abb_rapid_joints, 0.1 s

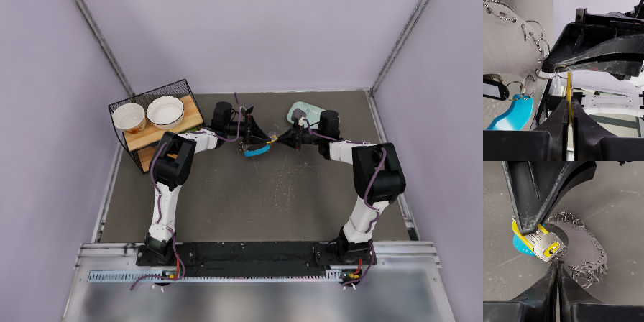R joints 8 106 54 27 -64 -23, 400 -101 118, 26 95 -18, 96 -27 -1, 2. L joints -25 128 82 24 63 -71, 391 -55 137, 1 -99 -17, 2 -17 99, 4. Camera -165 16 960, 49 3 -87, 0 -100 -3
T_ROB_R: MoveAbsJ [7.5,105.8,54.2,26.8,-64.4,-23.3], vmax, fine, tool0;
T_ROB_R: g_MoveTo 2.3;
T_ROB_L: MoveAbsJ [-24.7,127.8,82.4,24.0,63.0,-71.2], vmax, fine, tool0;
T_ROB_L: g_MoveTo 3.9;

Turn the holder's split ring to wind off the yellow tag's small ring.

T_ROB_R: MoveAbsJ [8.0,105.1,46.9,43.2,-58.8,-13.3], vmax, fine, tool0;
T_ROB_R: g_MoveTo 0.0;
T_ROB_L: MoveAbsJ [-24.7,128.0,81.5,24.9,63.5,-70.8], vmax, fine, tool0;
T_ROB_L: g_MoveTo 0.1;
